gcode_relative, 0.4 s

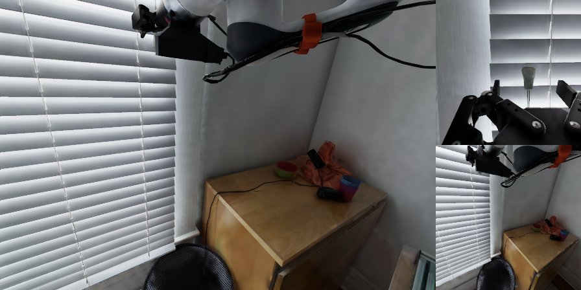R 712 377 572, 96 -9 -26, 9 100 0, 89. Camera 158 600 487, 72 -60 -34, -61 -79 9

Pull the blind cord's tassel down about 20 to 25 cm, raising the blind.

G91 G1 X16.0 Y2.0 Z-3.8 A-0.2 B0.2 C0.0 S44.2
